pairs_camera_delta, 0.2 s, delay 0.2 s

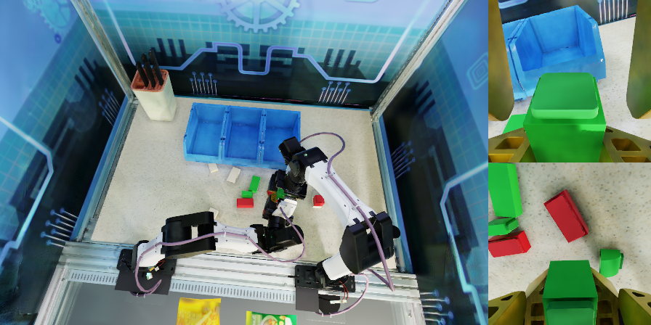R 134 104 902, -19 46 87, 96 29 6, 68. L 127 123 929, 18 -76 63, 95 29 8, 31. Camera 980, 1 -46 -89

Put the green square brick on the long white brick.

R: position x=+0 y=-1 z=+1 rotation rx=+0.3 ry=+0.2 rz=-0.1 grip=-3 | L: position x=+1 y=+1 z=+0 rotation rx=-0.3 ry=+0.0 rz=+0.2 grip=-31
